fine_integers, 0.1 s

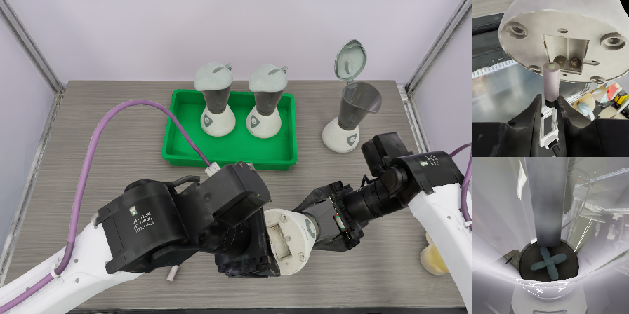R 192 -124 250, -9 71 -70, -89 -37 -26, 63. L 110 -49 318, 10 -57 -82, 4 -82 57, 13. Camera -3 7 850, 50 -1 -86, -1 -100 1
19164,-12434,25050,-21020,12464,6303,6263,11025,-4866,31804,25283,880,1145,1347

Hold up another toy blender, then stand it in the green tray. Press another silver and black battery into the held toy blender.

19170,-12443,25049,-21018,12466,6299,2181,11737,-5160,32007,25041,815,1346,0
